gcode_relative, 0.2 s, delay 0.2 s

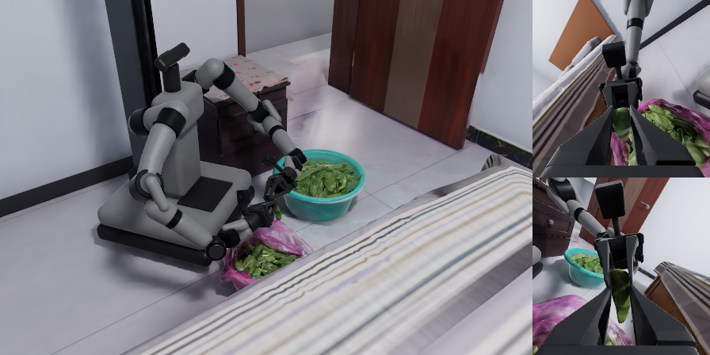R 410 -161 347, 31 95 9, 82 -31 47, 27. L 398 -155 368, -26 -95 -17, -74 31 -60, 25. Camera 827 -1398 1346, -27 78 -56, 94 33 0

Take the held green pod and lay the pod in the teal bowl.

T1 G91 G1 X0.0 Y0.0 Z0.0 A0.0 B0.0 C0.0 S41.0
T2 G91 G1 X0.0 Y0.0 Z0.0 A0.0 B0.0 C0.0 S22.3
